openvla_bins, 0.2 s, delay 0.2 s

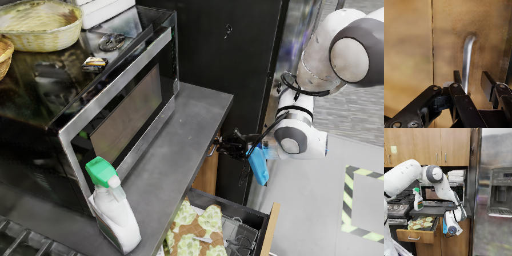R 91 61 1050, -84 4 54, -37 -76 -53, 32. Camera 694, 0 -71 -70

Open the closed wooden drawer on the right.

127 128 128 128 128 128 66
